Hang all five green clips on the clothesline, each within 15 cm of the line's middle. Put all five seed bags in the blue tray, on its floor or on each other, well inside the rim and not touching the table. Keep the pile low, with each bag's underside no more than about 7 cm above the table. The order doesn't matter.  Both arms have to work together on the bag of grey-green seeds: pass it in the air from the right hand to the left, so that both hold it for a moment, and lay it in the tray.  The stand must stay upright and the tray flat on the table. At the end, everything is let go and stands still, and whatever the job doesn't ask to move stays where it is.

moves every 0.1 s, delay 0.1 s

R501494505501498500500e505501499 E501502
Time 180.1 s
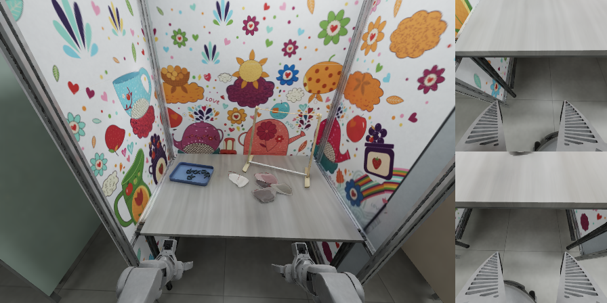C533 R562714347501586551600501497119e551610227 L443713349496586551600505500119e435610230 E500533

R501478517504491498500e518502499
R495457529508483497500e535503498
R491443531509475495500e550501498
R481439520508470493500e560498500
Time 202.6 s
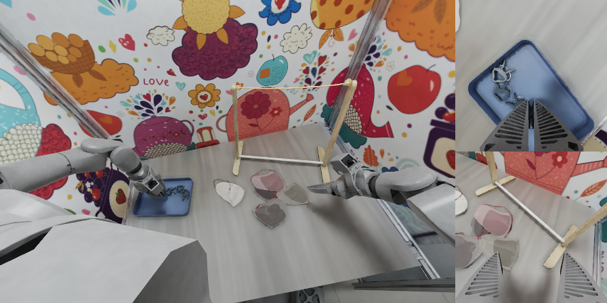C553 R565671341481583553584486553119e589597215 L395691342501600501436501424006e385543286 E515554

L657484551516505471494e505523501
L618484538511504478494e504518502
L646457542514505472494e507522504
L608463532511503479494e505515502
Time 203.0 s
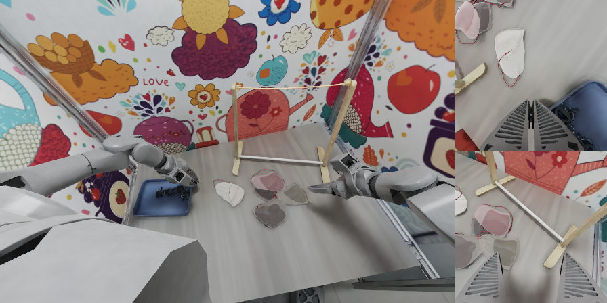C553 R565671341480583553584486553119e589597215 L441686355530594514436531430006e386549287 E515554

L656422535516505469494e509522505
L611439526512503477494e507516504
L646393521516506467494e513523508
L600421515511503477494e510516506
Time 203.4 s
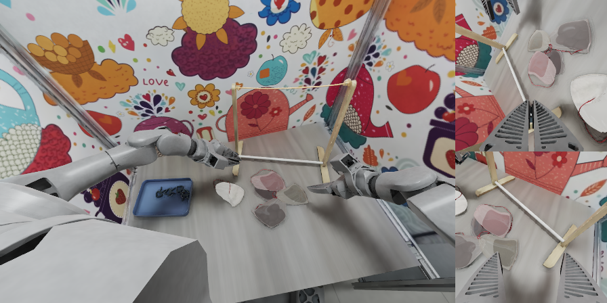C553 R565671341480583553584486553119e589597215 L499656367566569528452568444006e390558289 E515554

L621377506514505469494e515520510
L580412504510503478494e511514507
L587380493512505473494e514516510
L584364485512505470494e516516511
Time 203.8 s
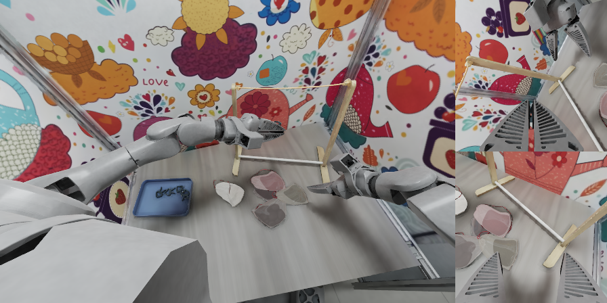C553 R565671341480583553584486553119e589597215 L533622367585543531473586456006e394564291 E515554

L554405487508504480494e511510508
L524449493504502490494e507505505
L511474497502501494494e503503502
L506485499501500496494
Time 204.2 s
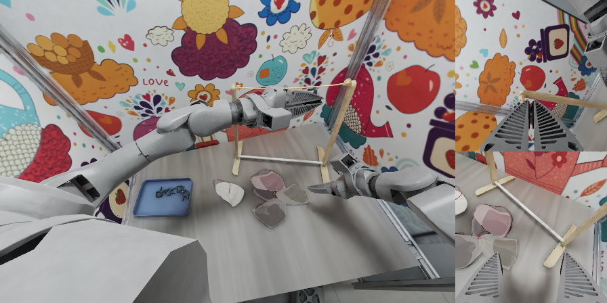C553 R565671341480583553584486553119e589597215 L551590363593519530492594466006e397567294 E515554

L502493500
L501494501
L501496501
L501496501
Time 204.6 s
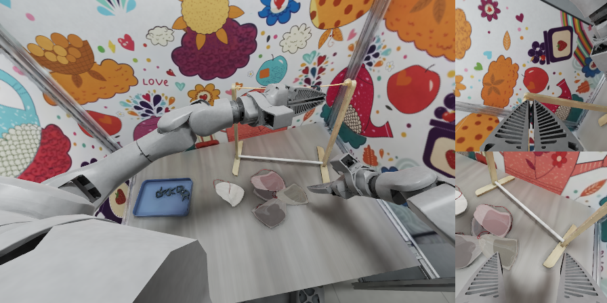C553 R565671341481583553584486553119e589597215 L552589362594518530493594466006e398568294 E515554

L500497501
hold
hold
hold
